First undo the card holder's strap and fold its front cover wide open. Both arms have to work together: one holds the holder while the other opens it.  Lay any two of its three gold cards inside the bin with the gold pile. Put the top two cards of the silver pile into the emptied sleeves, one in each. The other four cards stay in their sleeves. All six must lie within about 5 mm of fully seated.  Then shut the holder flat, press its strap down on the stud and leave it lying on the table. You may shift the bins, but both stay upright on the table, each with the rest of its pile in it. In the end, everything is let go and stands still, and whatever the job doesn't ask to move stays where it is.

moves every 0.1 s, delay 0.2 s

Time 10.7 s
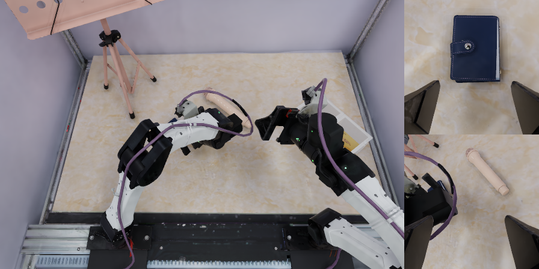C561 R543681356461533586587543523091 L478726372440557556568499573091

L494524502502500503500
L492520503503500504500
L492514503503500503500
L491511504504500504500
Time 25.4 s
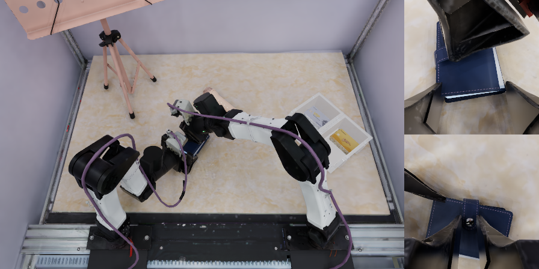C561 R479734373434572522537506593021 L481736361561534571576498436076

R503498498490501481490
R503498497489500481490
R500495499491500485490
R497493501494500489490 L499502499
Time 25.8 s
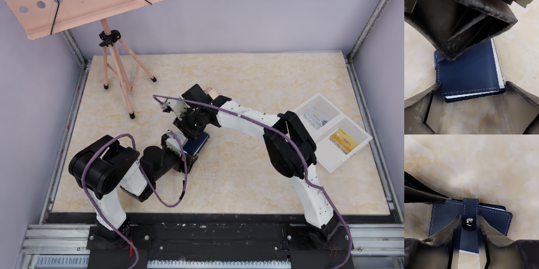C561 R478734374448584514538509592021 L481736361561534572576498436076

R492491504497500494490 L499502499
R487488507499500497490 L499503499
R482490510 L499503498
R479491512503501503490 L499503499
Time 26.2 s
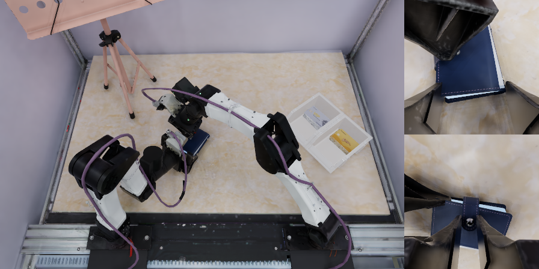C561 R478734374458590507539511592021 L481735361561533572576499436076

R477491513504501506490 L500503498
R477492513505501507490 L500503498
R475493514507500509490 L500503498
R473495516508500510490 L500503498
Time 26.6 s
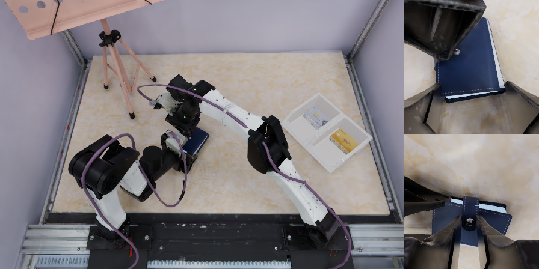C561 R477733374462592505539511591021 L481735362561533572577499436076

R472496517509500512490 L500503498
R469498518510500513490 L500503498
R467500519511501514490 L500503498
R467500520510501513490 L500503498
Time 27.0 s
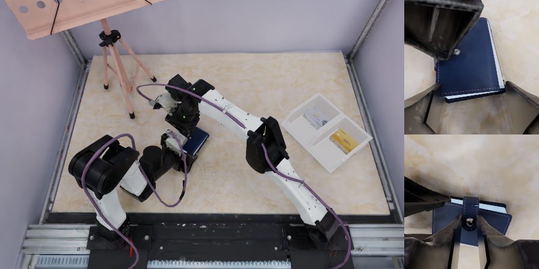C561 R477733374462592505539511591021 L481735362561533572577499436076

R467499520510500513514 L500503498
R468499520510500513500 L500502498
R468499520510500513500 L500502498
R474491513507500511492 L500502498
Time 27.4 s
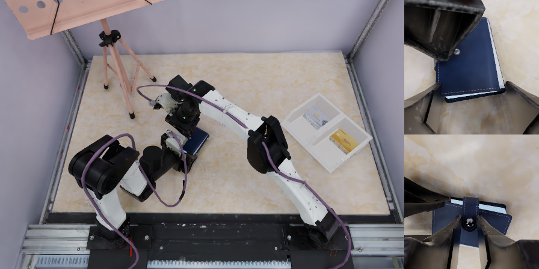C561 R475736376460591507540510591032 L481736362561534572577499436076

R477488510506500510491
R478487510506500509493
R480487510506500509500
R483486508505500507500
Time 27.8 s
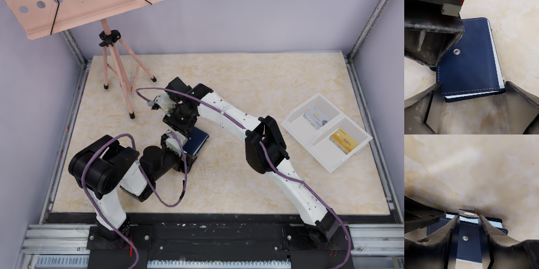C561 R473737378458590510539508592025 L481736361560534572577499436076

R486485506504500507500
R491487503502500505514
R495490502501500503514
R498491500500500502511
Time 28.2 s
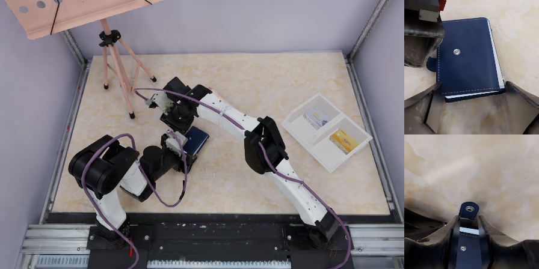C561 R470736380454588513539506592028 L481736361561534572577499436076

R499492500
R500495498
R501496498
R501497498
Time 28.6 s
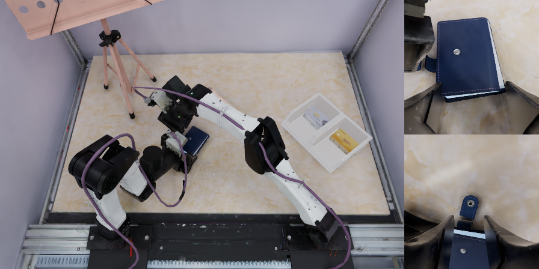C561 R469735380453587514539506592038 L481736361561534572576499436076

R501497499
R502497499
R502497499
R503499499
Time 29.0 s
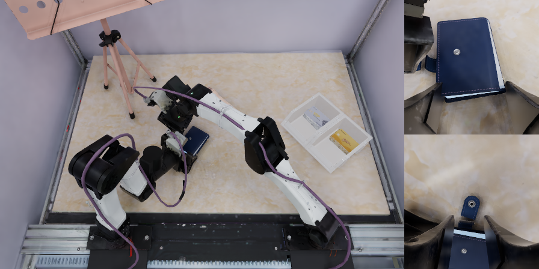C561 R468734380452587514539507592038 L481736361561534572576499436076

R502499499
R502499499
R501498500
hold
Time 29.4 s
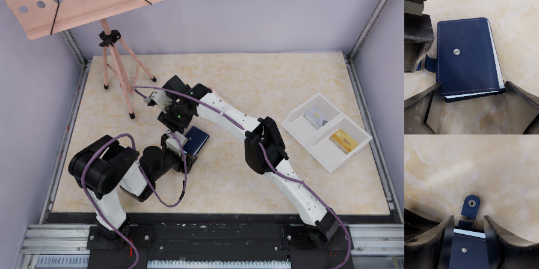C561 R469735380453587513539507592038 L481736361561534572576499435076

hold
R500498501
R500498501
R500498501
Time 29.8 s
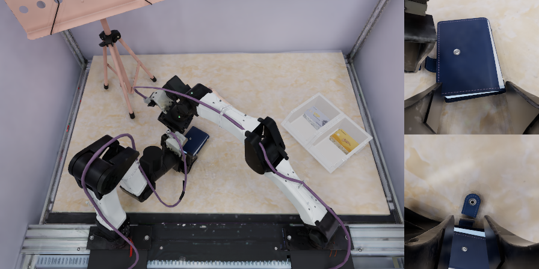C561 R469735379453587513539507592038 L481736361561534572576499435076

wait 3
R512495494505503506500 L500501500499499501506
R524492487509506512500
R523489489510506513500
R516477500516508519500 L497500504501498501514
R513484504517509521500 L493500507501496501505
R515502502512508516500 L494500506501497501500
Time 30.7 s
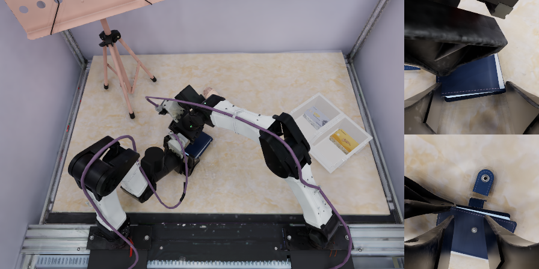C561 R477730371446582519541506591039 L483736359564535569574497433078

R520498502513510517500 L496500505501498501505
R518488507517511521500 L498500503501499500509
R517491505514510517500 L500499502501500500507
R514494507512508514500 L498487500
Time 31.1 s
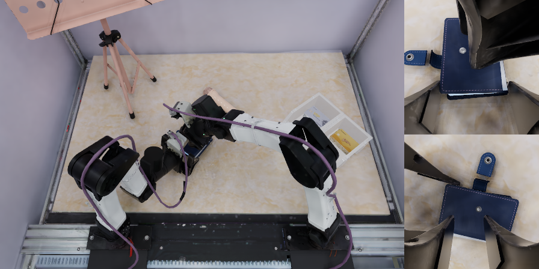C561 R486731365437572529546504589039 L482736360561535571576498435090

R508498512511507512500 L496474498
R512515507507506507500 L494467499497501499500
R515524504504505503500 L493470499493501498500
R506523509504504503500 L494492500482502497492
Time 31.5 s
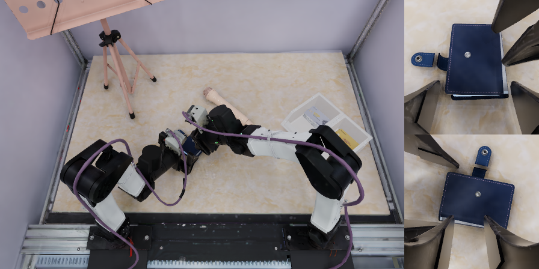C561 R491730363431563537549502587039 L480727362560530574578499437090

R502523512504504502500 L495511499472503496492
R501521511503503501500 L497519499466504493488
R502522509501503500500 L499516497465504491494
R505522507500503499500 L501511496466504488490
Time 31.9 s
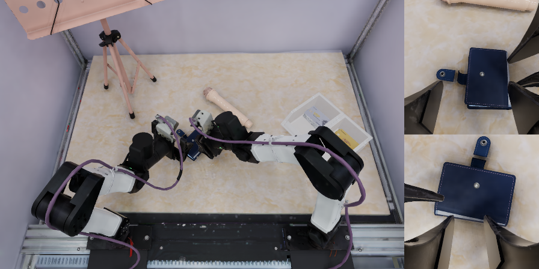C561 R491732364429559539549501587039 L476721367559535573580489441081

R506520506500503498500 L502510495466504487494
R507521505499503498500 L503512494466504487488
R507522505499503497500 L503514494466504487492
R507520503498503497500 L506517491473505490477
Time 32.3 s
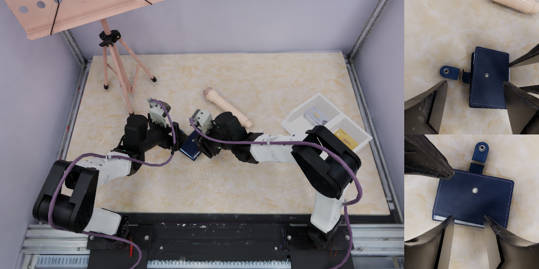C561 R490732365429557540550501587039 L473720373562545565578467447070

R505512503499502498500 L508519489481505493482
R504509500 L509519487487505495488
R505509499498501498500 L509516489491505496482
R505509498498501497500 L508514492493504496483
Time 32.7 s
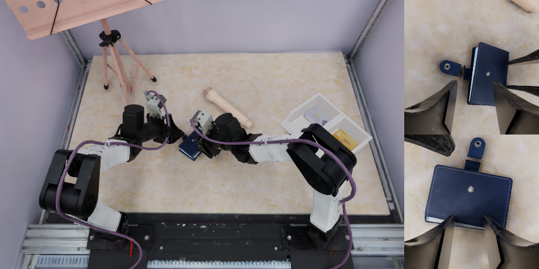C561 R491735366429557542551500586039 L472724374565551556576454454047

R505509497498501497500 L508513494495504496487
R505508497498501497500 L508512495496504497500
R505508497498501497500 L507510495496504497500
R505508497498501497500 L506507494496504497500
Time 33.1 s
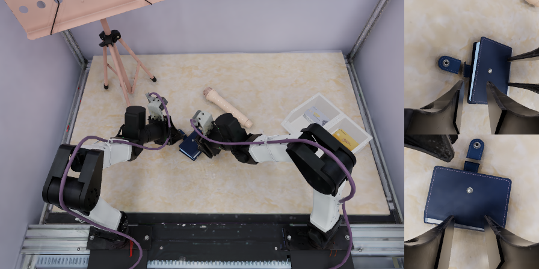C561 R491735366429557542551500586039 L473727374565552555576453455030

R505508497498501497500 L506505493497504497500
R505508497498501497500 L506503493497504497500
R505508497498501497500 L506504493497504497500
R505508498498501497500 L506504493496504497500
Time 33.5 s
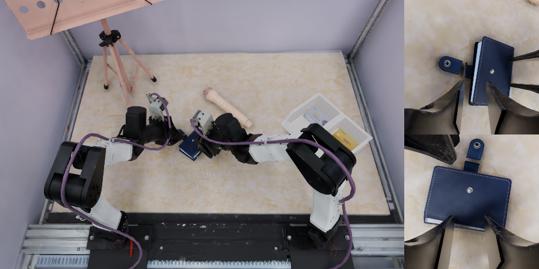C561 R491735366429557542551500586039 L473728374566552554575452455030

R504508497498501497500 L505504494497503497500
R504507498498501498500 L504503495497502498500
R504507498498501497500 L502501497
R504507498498501497500
